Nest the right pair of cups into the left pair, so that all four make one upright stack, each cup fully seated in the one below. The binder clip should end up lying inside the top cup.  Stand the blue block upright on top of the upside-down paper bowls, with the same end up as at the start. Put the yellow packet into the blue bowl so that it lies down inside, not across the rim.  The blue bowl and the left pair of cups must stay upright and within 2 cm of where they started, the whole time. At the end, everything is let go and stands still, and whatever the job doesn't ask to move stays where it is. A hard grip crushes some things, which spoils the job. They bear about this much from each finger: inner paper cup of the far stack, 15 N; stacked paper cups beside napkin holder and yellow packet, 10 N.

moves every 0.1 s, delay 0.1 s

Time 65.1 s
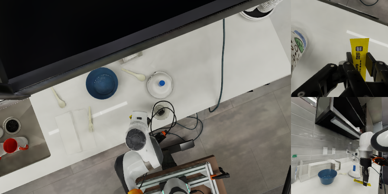C587 R488731221500600503424502435027e534606128

R469478518497500500500
R470482522497500500500
R469484526497500499500
R465483530497500499500
R471484524497500499500
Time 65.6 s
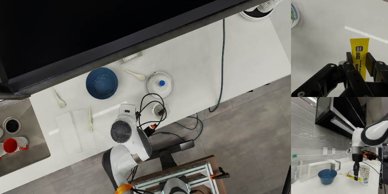C587 R476725229499600502424501435027e530608135

R472488527497500499500
R472491531
R469492537
R475492529
R475494531
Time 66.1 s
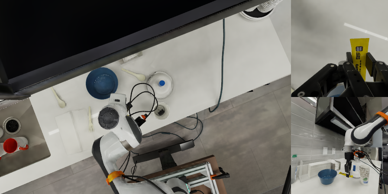C587 R466725240499600502423500436027e526612146

R474495533
R471495538
R477494530
R476495532
R475495535
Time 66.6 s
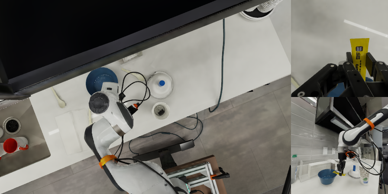C587 R458727251499600501423500436027e521618158

R472495539
R477494532
R477496533
R476498535
R473498540
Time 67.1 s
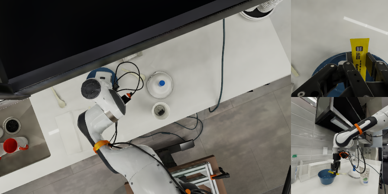C587 R450730262498600501423499436027e516627168

R478497531
R482507525
R487515518
R490518514
R491516511
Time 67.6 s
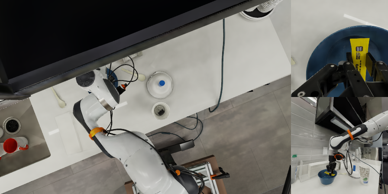C587 R444736272498600500423499436027e511638177

R492506510
R493502508
R495499507
R496498505
R496498505
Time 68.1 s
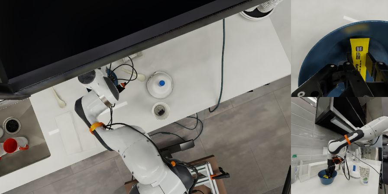C587 R443744273499600498423498436027e509643180

R496497504
R496497504
R496497504
R497496504
R497493504
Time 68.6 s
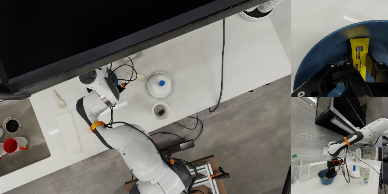C587 R443748273499600498423498436027e509645181

R497492504
R497492504
R497492504
R497492504
R497492504
R497492503
R498492502
